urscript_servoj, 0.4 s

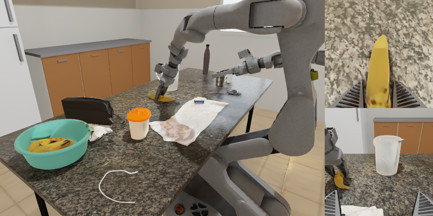R joints -144 0 9 -165 9 -24 2, 353 -260 180, 92 0 -38, -1 -100 -1, 118. L joints -15 -7 118 -46 -157 22 50, 655 -76 23, 41 -1 -91, 2 -100 1, 45. Camera -111 962 505, 53 -75 -40, -81 -58 0
servoj([-2.5146, 0.0054, 0.1576, -2.8879, 0.1532, -0.4196, 0.0341]) # right
rq_move(3) # right
servoj([-0.2677, -0.1163, 2.0657, -0.7946, -2.7386, 0.3784, 0.8689]) # left
rq_move(159) # left

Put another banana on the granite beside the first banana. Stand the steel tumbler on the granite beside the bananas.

servoj([-2.4904, 0.0295, 0.2499, -2.8710, 0.2266, -0.4328, 0.0762]) # right
rq_move(4) # right
servoj([-0.4174, 0.0751, 2.0248, -1.1503, -2.7855, 0.2891, 0.9734]) # left
rq_move(154) # left
